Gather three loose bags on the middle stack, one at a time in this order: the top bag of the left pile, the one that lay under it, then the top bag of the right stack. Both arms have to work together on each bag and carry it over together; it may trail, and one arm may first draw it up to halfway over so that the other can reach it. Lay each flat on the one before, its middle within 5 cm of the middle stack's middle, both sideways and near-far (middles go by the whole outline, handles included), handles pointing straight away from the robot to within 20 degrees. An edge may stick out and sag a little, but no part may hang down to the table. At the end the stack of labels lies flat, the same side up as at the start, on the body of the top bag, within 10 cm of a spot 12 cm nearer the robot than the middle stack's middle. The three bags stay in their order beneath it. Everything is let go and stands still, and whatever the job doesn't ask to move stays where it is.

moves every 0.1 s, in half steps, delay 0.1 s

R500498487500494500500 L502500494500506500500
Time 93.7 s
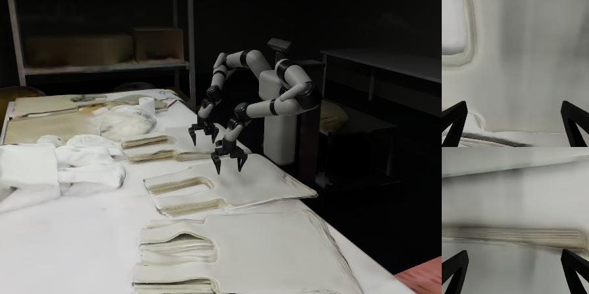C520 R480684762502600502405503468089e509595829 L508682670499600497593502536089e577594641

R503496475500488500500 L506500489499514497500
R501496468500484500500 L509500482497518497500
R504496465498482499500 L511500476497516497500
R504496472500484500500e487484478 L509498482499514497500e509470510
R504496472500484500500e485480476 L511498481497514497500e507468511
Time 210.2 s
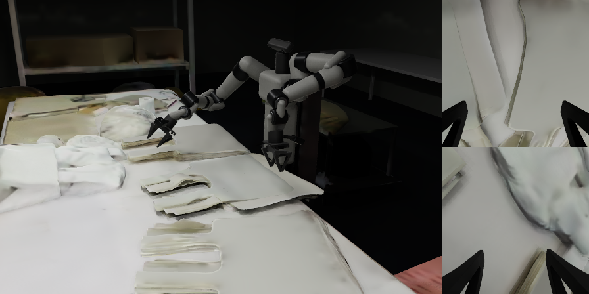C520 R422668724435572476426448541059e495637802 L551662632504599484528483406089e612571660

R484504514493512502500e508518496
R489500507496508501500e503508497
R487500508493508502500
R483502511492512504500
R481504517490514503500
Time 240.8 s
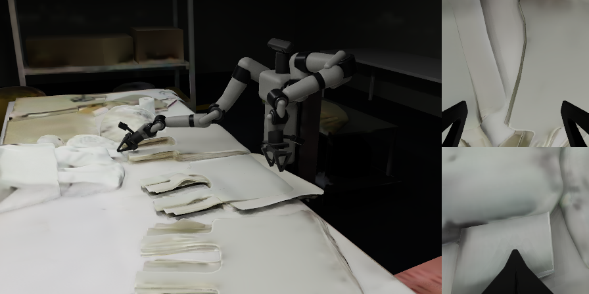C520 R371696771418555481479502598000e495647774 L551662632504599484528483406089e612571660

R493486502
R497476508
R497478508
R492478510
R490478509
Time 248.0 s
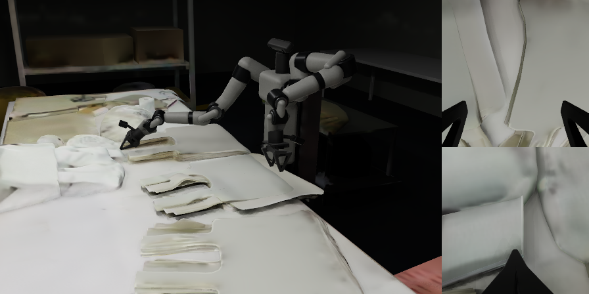C520 R374696779424563487484500599000e494645776 L551662632504599484528483406089e612571660

R511508498503496492500
R510504497501496492500
R511506500501498492500
R509506503503500492500
R506504502502498494500
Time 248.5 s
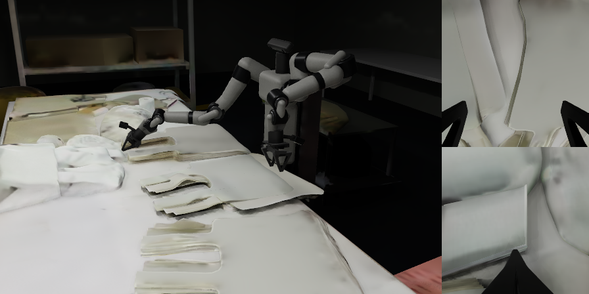C520 R376697778427567487483501599000e494646776 L551662632504599484528483406089e612571660

R504504499
hold
R504504499
R504504499
R502504501
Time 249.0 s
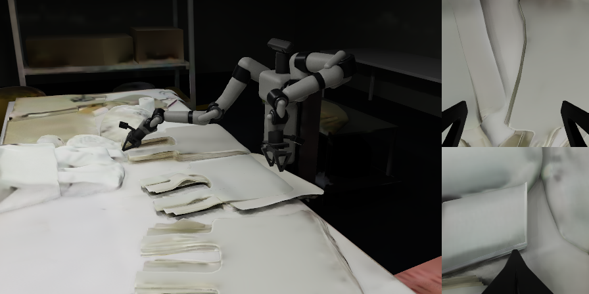C520 R376698778428569487483500598000e494646776 L551662632504599484528483406089e612571660

hold
hold
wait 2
R500488500499500502500
R500476500500500506500
R500468500499500508500
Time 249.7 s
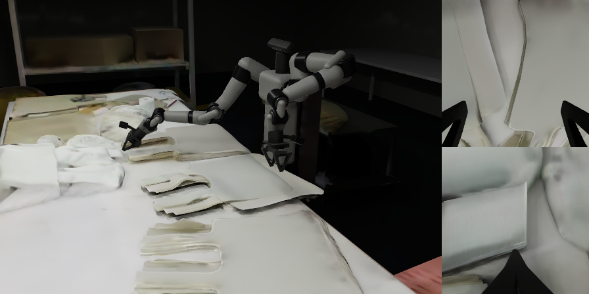C520 R376696779428568487482500598000e494646776 L551662632504599484528483406089e612571660

R503476497498500506500
R499496496498500506500
R490502492497500509500
R486504493498500512500
R484504492496502511500
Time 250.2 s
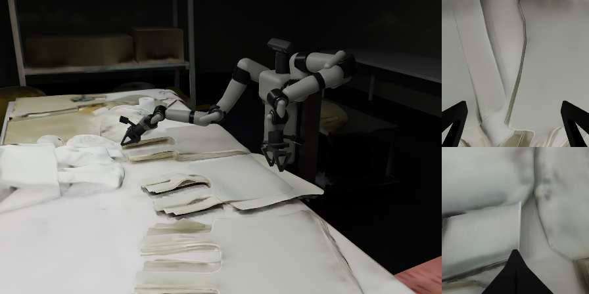C520 R374691779423563487481498598000e496648777 L551662632504599484528483406089e612571660

R482500491496502511500
R484500492496502511500
R480492491495502513500
R481496493496502511500
R488504493497502508500
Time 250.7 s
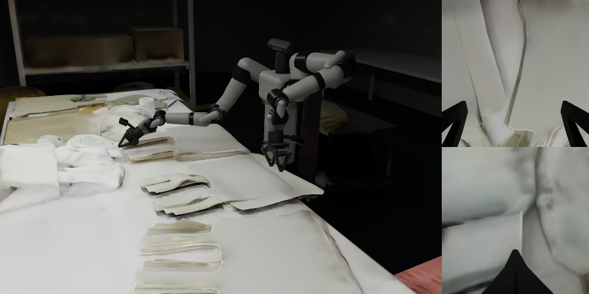C520 R371693778419556486482498598000e495647776 L551662632504599484528483406089e612571660

R491504497497502508500
R494504500498502506500
R497508501
R497508501
R497508501
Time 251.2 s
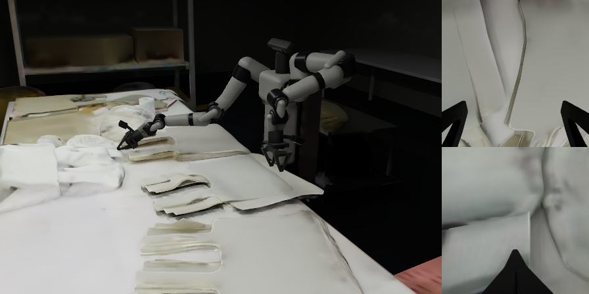C520 R370695776417554484481499598000e493645776 L551662632504599484528483406089e612571660

R499512502
R501516504
R500518506
R504522508
R506522506
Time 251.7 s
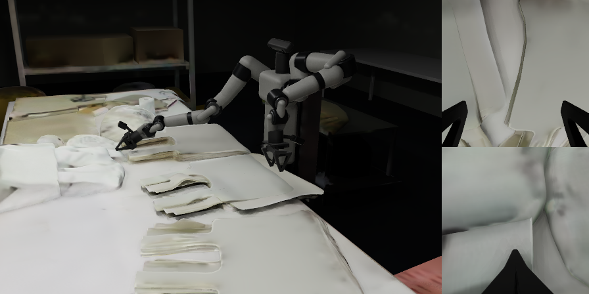C520 R368696776416551484480498598000e491641776 L551662632504599484528483406089e612571660

R510520508499504496500
R514520507498504493500
R517524506499502491500
R515520505501502492500
R516520504501502492500
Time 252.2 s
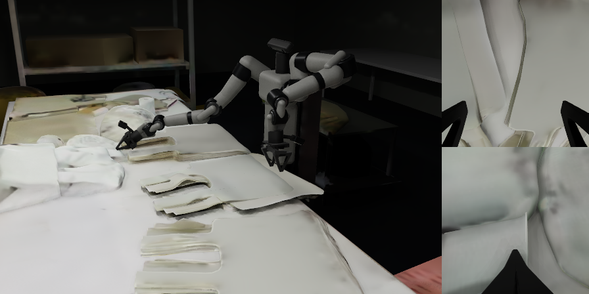C520 R368696778416553485482498598000e491641777 L551662632504599484528483406089e612571660

R516520502501502492500
R515520499499500491500
R515520499499500491500
R515520499499500491500
R517520500501500492500
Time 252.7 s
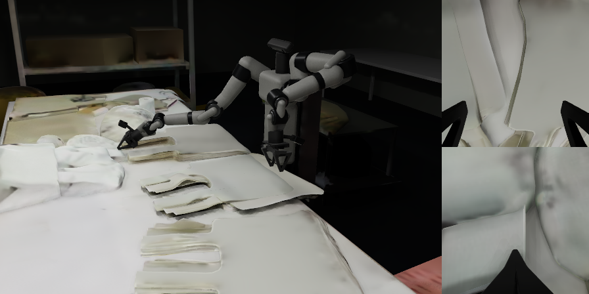C520 R370696779418556486483499598000e493643777 L551662632504599484528483406089e612571660

R516520497501500492500
R516520497499500491500
R516520497499500491500
R516520497501500492500
R516520497501502492500
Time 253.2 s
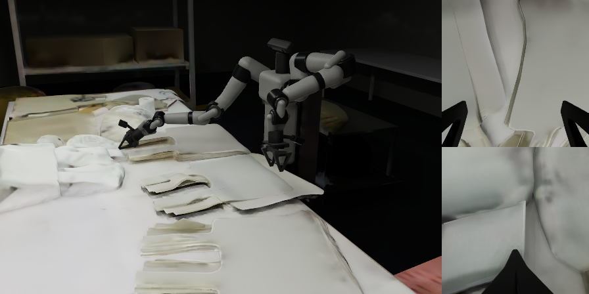C520 R371696780420559487482498598000e493645777 L551662632504599484528483406089e612571660

R516520497499502491500
R516520497499500491500
R516520497499500491500
R516520497501500492500
R516520497501500492500
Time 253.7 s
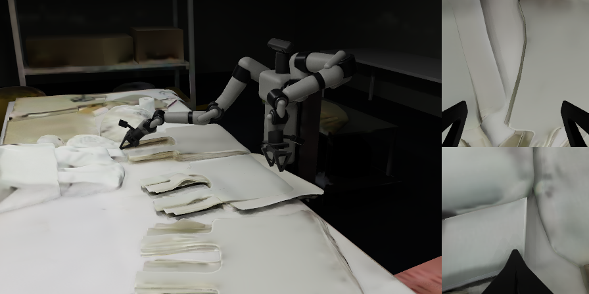C520 R373696780423562487483498598000e494645777 L551662632504599484528483406089e612571660

R517520500499500491500
R517520500499500491500
R513520498500500494500
R511520498
R511520498
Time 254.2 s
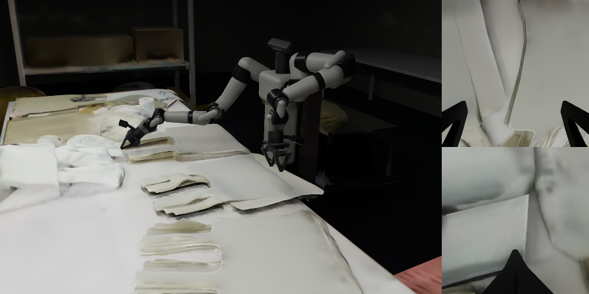C520 R374696780425565487482499598000e494646777 L551662632504599484528483406089e612571660

R511520498
R511520500
R509520499
R509518499
R509518499
R509518499
R509518499
R509516499
R509516499
R509516499
R509516499
R509516499
R509516499
R509516499
R509504499
R507492498
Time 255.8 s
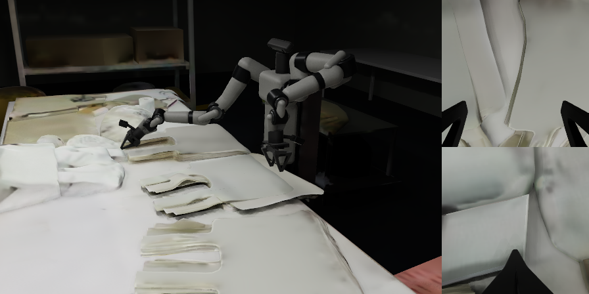C520 R374696780425565488482498598000e494646777 L551662632504599484528483406089e612571660

R505492498
R499480496
R496468494
R489462494
R479458486500502511500
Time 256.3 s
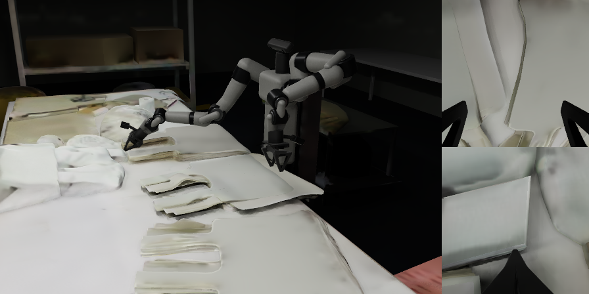C520 R378698781429569488483500599000e496648776 L551662632504599484528483406089e612571660

R478462477500504511500
R476464472500504513500
R475462474500504513500
R475464474500506513500
R475464474500506513500
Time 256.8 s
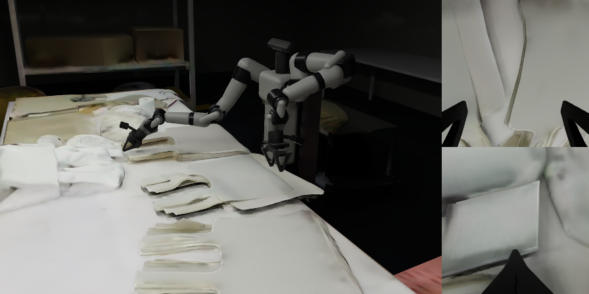C520 R377697776427568490486499599000e495647774 L551662632504599484528483406089e612571660

R477466470498504512500
R477466470498504512500
R479472471498504512500
R479474469498502512500
R482480474497500509500
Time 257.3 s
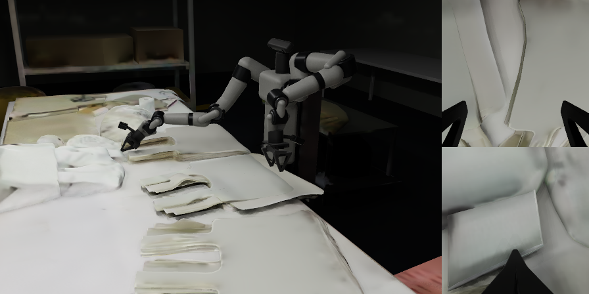C520 R375696774425566496492497600000e494645770 L551662632504599484528483406089e612571660

R484486473495498509500
R486492474495498509500
R488498474495498507500
R492504474494496504500
R500500500500500500500
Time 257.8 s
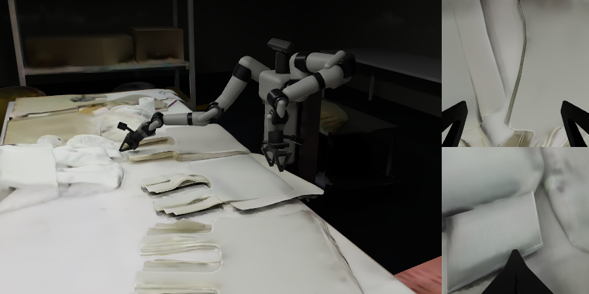C520 R374697773423564497493496600000e493644770 L551662632504599484528483406089e612571660

R500500500500500500500
R489484483498496506500
R488476487498498506500
R489478490
R487476489
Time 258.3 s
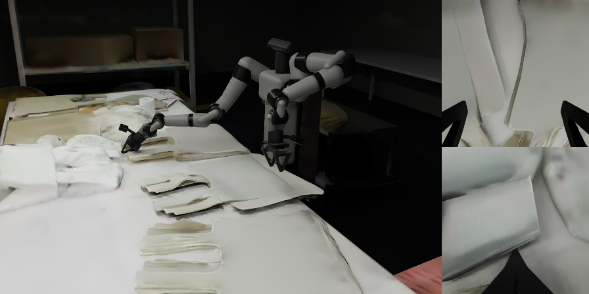C520 R376699774425566498493496600000e494645770 L551662632504599484528483406089e612571660

R489476490
R488476491
R488478491
R488480493
R491484495
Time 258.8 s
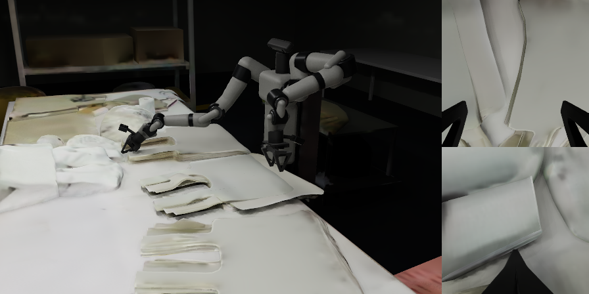C520 R376699774425566497493496600000e494645770 L551662632504599484528483406089e612571660

R492488497
R496492501
R496492505
R498496506
R497496503
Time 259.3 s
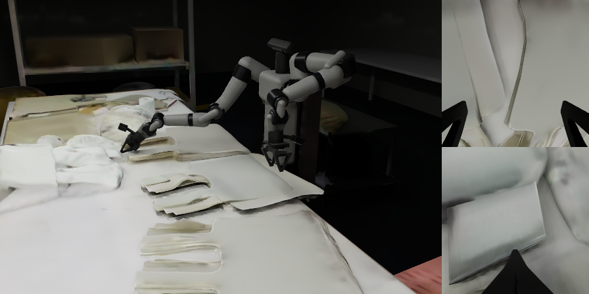C520 R375698773424565497493497600000e494645769 L551662632504599484528483406089e612571660

R499498504
hold
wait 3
R504494501
R508490501
R513492500
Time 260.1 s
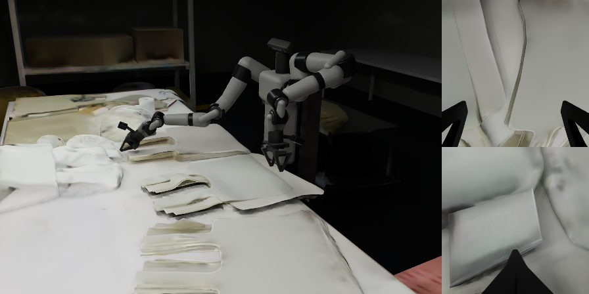C520 R374695774423563497493496600000e495645770 L551662632504599484528483406089e612571660

R517500495
R515498495498496499500
R512490496497496501500
R510490495496496501500
R509490493496496501500
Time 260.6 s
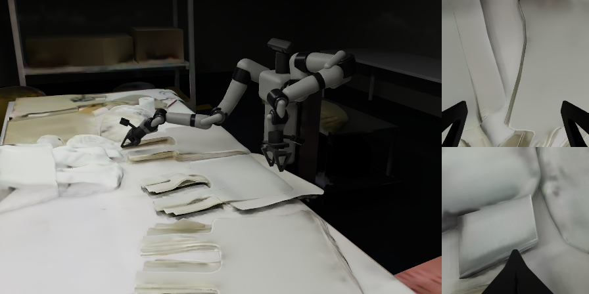C520 R376691773421562495492498600000e498650769 L551662632504599484528483406089e612571660

R507494492
R505502493
R504510495
R506510496
R504508495
R504508495
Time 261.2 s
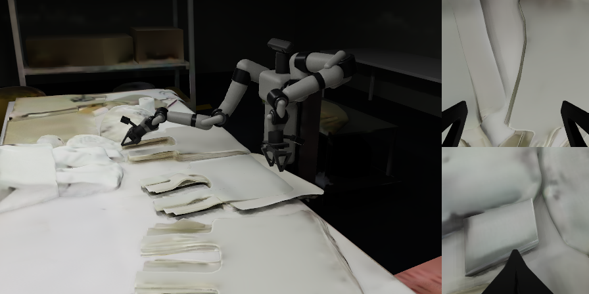C520 R377689773421561493490499600000e499651769 L551662632504599484528483406089e612571660

R503506497
R503504499
hold
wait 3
R495502496
R491502490
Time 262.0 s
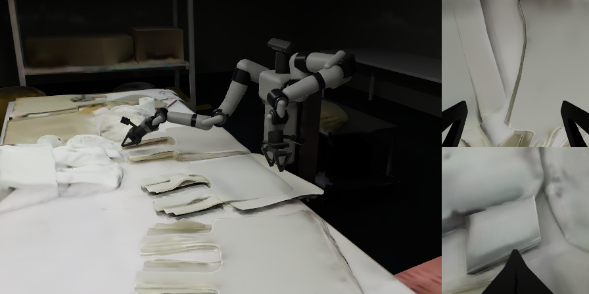C520 R377690772422562492490500600000e499651769 L551662632504599484528483406089e612571660

R486500491
R482486491
R484484498500504506500
R487490500
R488494498
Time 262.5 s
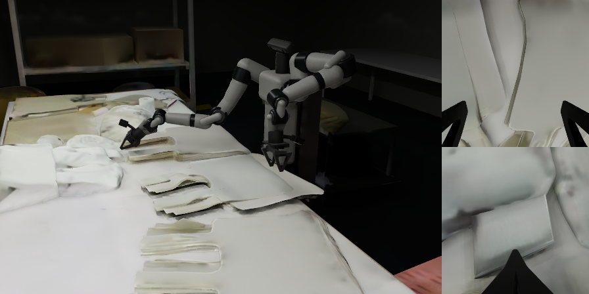C520 R376692769423563492489500599000e497649768 L551662632504599484528483406089e612571660

R488492498
R485490499
R487492500
R489494500
R489494502
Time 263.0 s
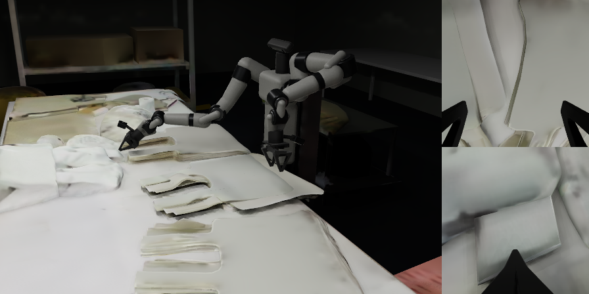C520 R374693767423563492489500599000e495646768 L551662632504599484528483406089e612571660

R490498503
R492498505
R493494508
R491494507
R491496507
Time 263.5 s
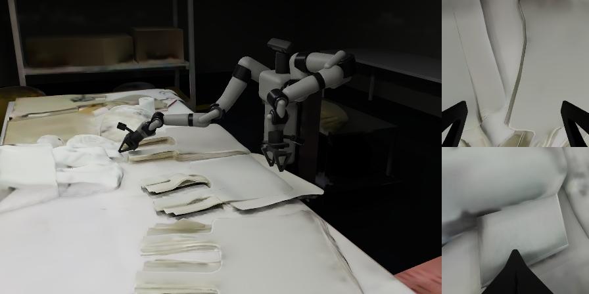C520 R374695766423563491489500599000e494645768 L551662632504599484528483406089e612571660

R494498506
R493498508
R493494508
R493490508
R495490509
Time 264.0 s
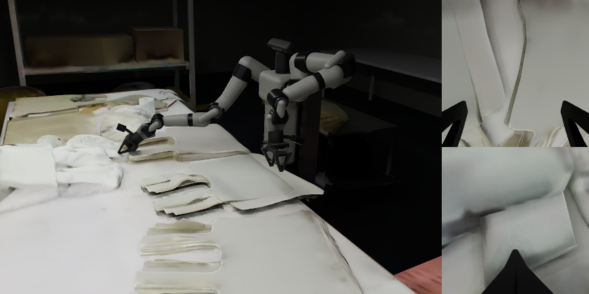C520 R374696765423563491489500599000e494643767 L551662632504599484528483406089e612571660

R495492509
R495492509
R495492507
R496494505
R498496506
R498496506
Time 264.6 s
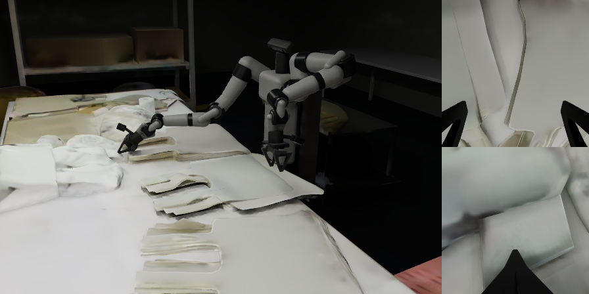C520 R373696765422562492490501599000e494643767 L551662632504599484528483406089e612571660

hold
hold
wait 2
R500506500
R498510499
R498512499
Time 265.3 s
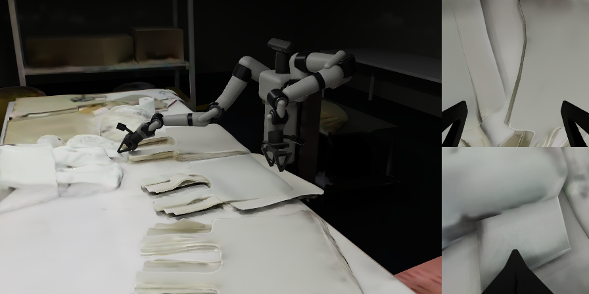C520 R373696766422561492490500600000e493643768 L551662632504599484528483406089e612571660

R498512499
R500514500
R502518501
R504512495
R509512493
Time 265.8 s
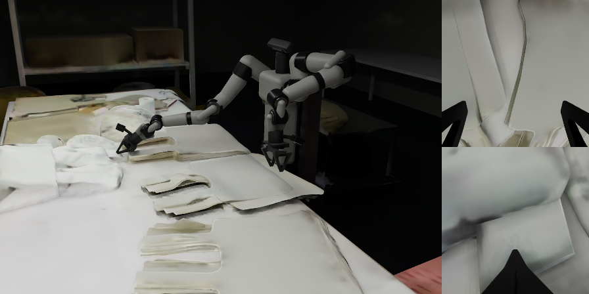C520 R371696765421560492490500600000e492640768 L551662632504599484528483406089e612571660

R513514488499502496500
R514514486
R514512479
R514514478499500496500
R514514479
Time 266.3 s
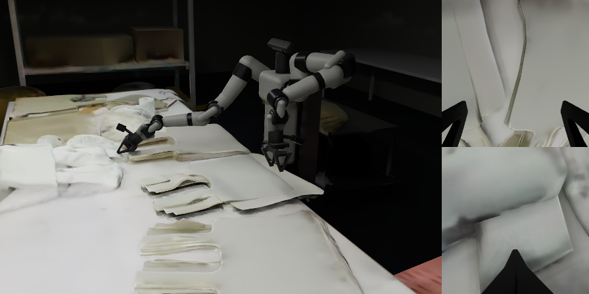C520 R372696766420560493492501600000e493641768 L551662632504599484528483406089e612571660

R514514478502502494500
R514514478
R514512478
R514512478
R514514479499500496500
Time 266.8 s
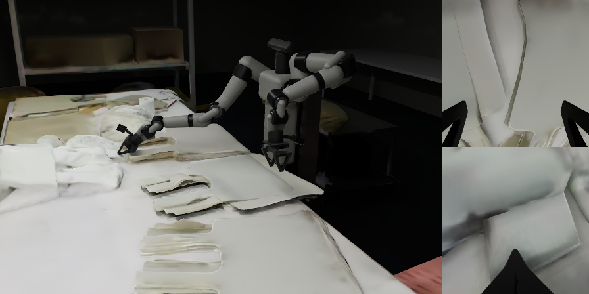C520 R374696763421561495494500600000e494643765 L551662632504599484528483406089e612571660

R514512478
R515512476500500494500
R514514478
R512510479501500496500
R513510475
